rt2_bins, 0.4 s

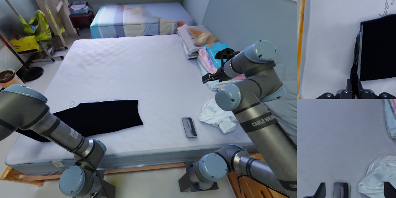R 375 -405 427, 50 1 -86, 1 -100 -1, 87. L 393 826 257, 2 -20 -98, 11 -97 20, 10. Camera -130 -20 914, 64 -4 -76, -8 -100 -2

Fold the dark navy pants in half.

0 128 128 128 128 128 128 1 133 76 162 139 130 128 254
